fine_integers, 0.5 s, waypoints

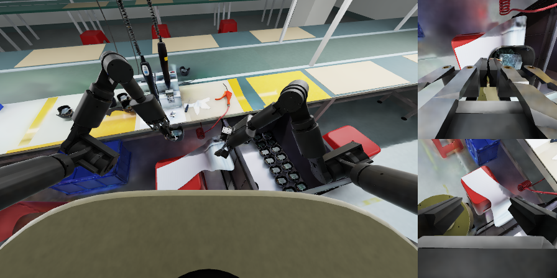R 464 -46 115, 15 48 -86, 96 -29 0, 75. L 547 206 113, 2 -21 -98, 11 -97 21, 3. Base. Camera 117 0 645, 59 0 -81, 0 -100 0
46450,-4582,11531,-22235,-16448,-6077,7493,54672,20592,11326,29208,1718,180,294,0,0,0

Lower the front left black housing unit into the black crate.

44906,-1607,12559,-21643,-17059,-5825,7758,48207,10351,10852,29188,-2597,-235,0,0,0,9
